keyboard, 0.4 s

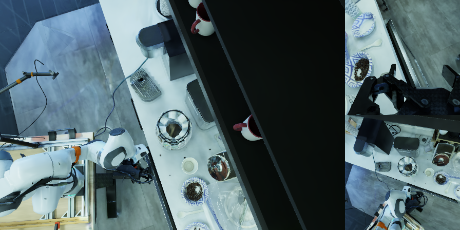R -155 1326 -48, 25 72 -65, -94 35 3, 88. Camera 1479, 0 97 22, 100 0 0

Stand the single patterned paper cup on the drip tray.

> d8 r5 s2 i9 e25
